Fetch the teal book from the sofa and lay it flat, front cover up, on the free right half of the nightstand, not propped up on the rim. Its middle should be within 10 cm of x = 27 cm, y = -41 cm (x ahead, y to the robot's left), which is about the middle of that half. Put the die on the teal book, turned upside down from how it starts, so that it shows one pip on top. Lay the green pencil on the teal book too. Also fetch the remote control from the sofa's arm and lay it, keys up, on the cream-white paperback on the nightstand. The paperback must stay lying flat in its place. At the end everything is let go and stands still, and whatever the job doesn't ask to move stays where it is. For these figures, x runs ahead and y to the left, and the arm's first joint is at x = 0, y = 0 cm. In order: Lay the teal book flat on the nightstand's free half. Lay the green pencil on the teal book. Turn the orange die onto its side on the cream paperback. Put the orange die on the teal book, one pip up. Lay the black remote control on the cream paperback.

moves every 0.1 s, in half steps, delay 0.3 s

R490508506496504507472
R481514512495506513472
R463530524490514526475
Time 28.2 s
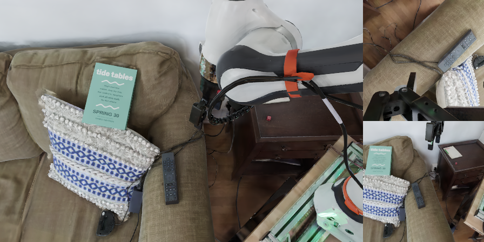C562 R519655333493598483440482422088e619546288

R452544536485518536485
R447554543484522541494
R444558546483522543500
R441558548487524544500
R439558547489526545500
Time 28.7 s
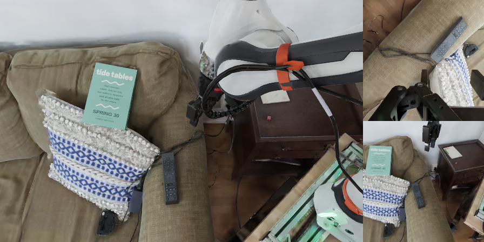C562 R512659336477595478437468429060e616546291

R437556547492528543500
R437556549494528544500
R437556551496528542500
R433556556497530540500
R428556559499532541500
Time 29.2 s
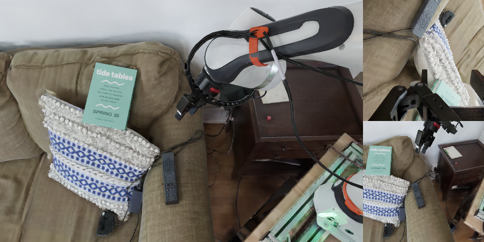C562 R501669343446581476439443445060e607549298

R425556562501534539500
R427558567503534538500
R431554564504532536500
R446540553502524527500
R453532549502522525500
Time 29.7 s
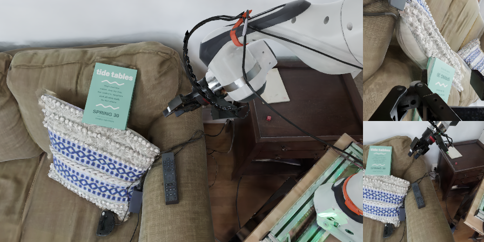C562 R489679351423562487447426459060e596554307

R458522546503520521500
R461516542505518522500
R467514535504516519500
R474512533505514515500
R478510530503512513500
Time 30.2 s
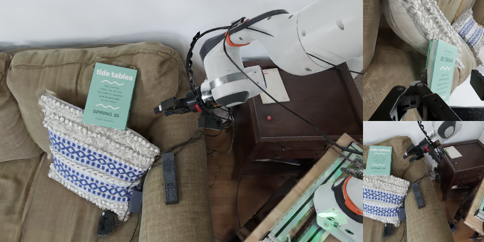C562 R481687357414551500452419467060e587560314

R481508526504510511500
R482506524504510511500
R482506523505510512500
R485506521504510511500
R488504518504506509500
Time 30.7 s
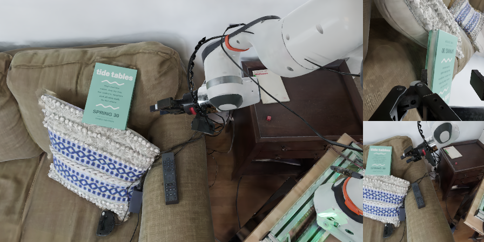C562 R477689360411545506456416470060e584564316

R492500515502504507500
R494496515503502505500
R495494513503502503500
R497494512503502503500
R498494510
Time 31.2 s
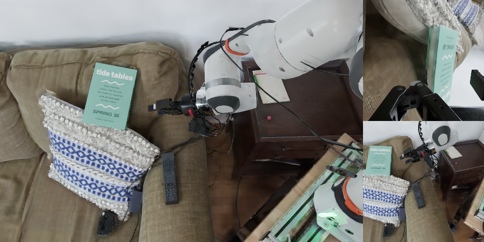C562 R476691361410542509457414471060e582566318

R498496508
R499498506
hold
hold
hold
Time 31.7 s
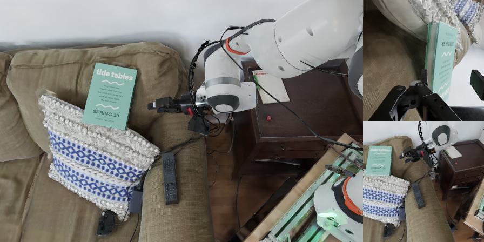C562 R475690363409541510458414470060e582566318

hold
R481510502501502506500
R465520508500506510500
R443534515498508516500
R427548520498510518500
R423552523498510518500
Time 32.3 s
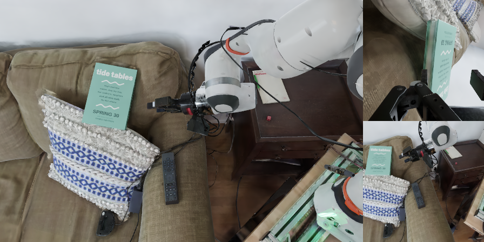C562 R473690363408538512460413470060e580568319

R418556526498510518500
R416552525498508516500
R423544523499506514500
R429534520500504510500
R439524516499504506500
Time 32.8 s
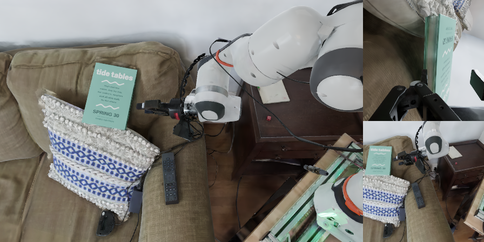C562 R462696366406528517468409473060e573577323

R446514512e488542526
R455510508e494534525
R468508507
R477508511
R481506512
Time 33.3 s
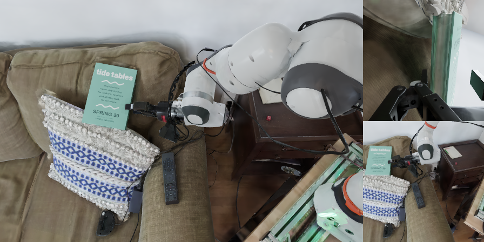C562 R450702369404522519473407473060e566588326

R481506510
R482506508e508518527
R480506507e510518529
R486506507
R492504508
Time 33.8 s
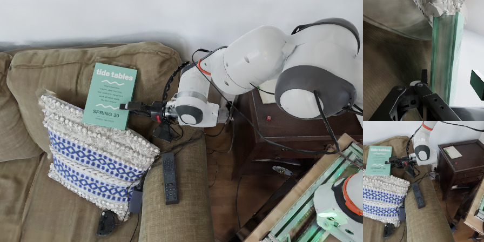C562 R446703370404522519474407473060e565591327

R497504505
R497502503
hold
hold
hold
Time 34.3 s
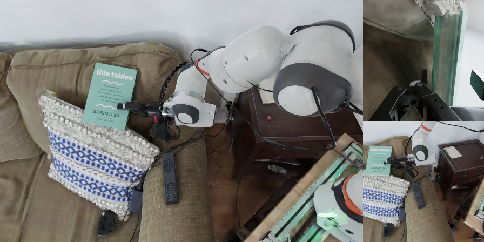C562 R444704370405522520473407474060e565593329

hold
R503502497
R501502494
R501502494
R501500496
